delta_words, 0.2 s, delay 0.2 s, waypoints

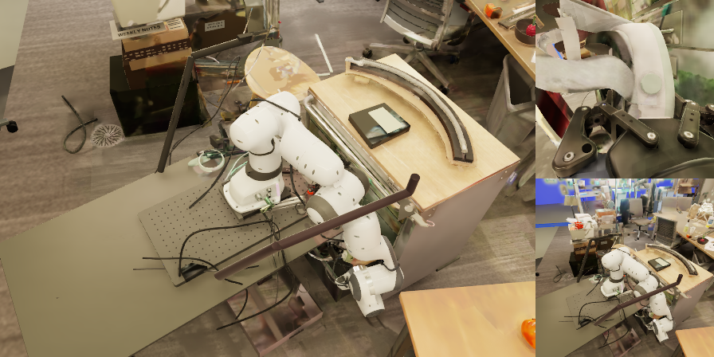R 291 1570 953, -25 10 96, 94 27 22, 85. Camera 1239, 0 78 62, 100 0 0

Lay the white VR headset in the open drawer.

R right 26 down 67 away 4 tipnear 12 ccw 1 tipright 11 close 41
